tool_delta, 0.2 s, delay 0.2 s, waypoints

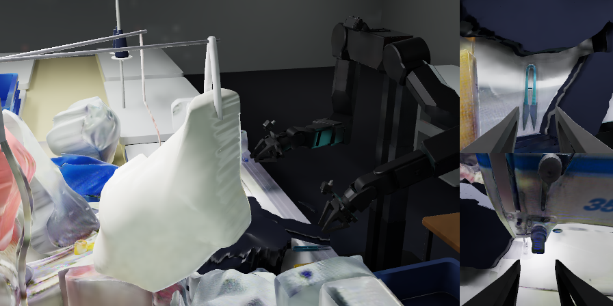R 91 721 1945, -88 37 -31, -33 0 94, 40. L 280 789 1538, -71 70 -7, -9 0 100, 41. Camera 859, 0 34 94, 100 0 0

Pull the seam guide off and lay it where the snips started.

R500500500501500499501 L503500496499499500501
